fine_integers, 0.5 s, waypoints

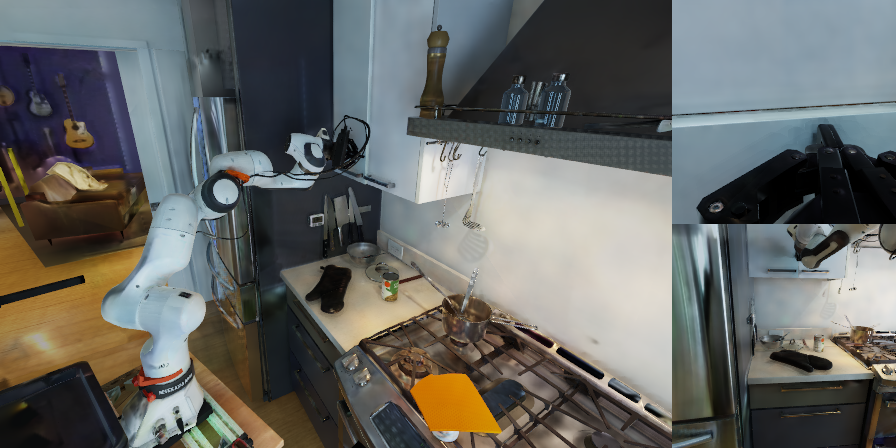R 907 40 622, 92 -31 -23, -22 7 -97, 0. Camera -207 -775 867, 70 60 -38, 65 -76 0
90721,3968,62209,-11762,16400,-12969,0

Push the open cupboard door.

92103,6749,60860,-12020,16096,-12742,33
